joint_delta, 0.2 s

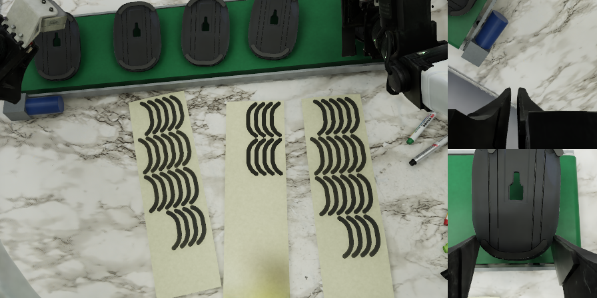R joints 18 119 81 4 11 6, 540 -160 77, 83 7 -55, 9 -100 0, 79. L joints 15 117 116 -83 14 59, 384 403 160, 16 -18 -97, -72 -70 1, 9. Camera 4 0 852, 38 10 -92, 4 -99 -9

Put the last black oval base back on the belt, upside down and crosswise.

R499510499515498492484 L500500500500500500501
